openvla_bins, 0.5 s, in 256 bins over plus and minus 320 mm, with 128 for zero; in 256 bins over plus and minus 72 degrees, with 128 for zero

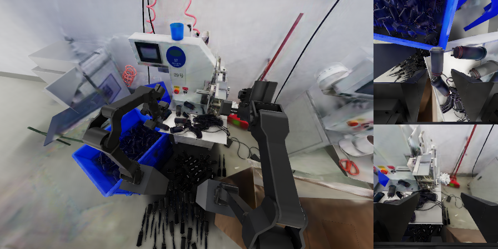R 242 -76 506, 16 -29 94, 98 17 -11, 86. L -169 -23 694, 3 48 88, 41 -81 42, 48. Camera 664, 0 -54 -84

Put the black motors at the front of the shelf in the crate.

128 128 128 128 128 128 255 128 133 137 127 127 127 148
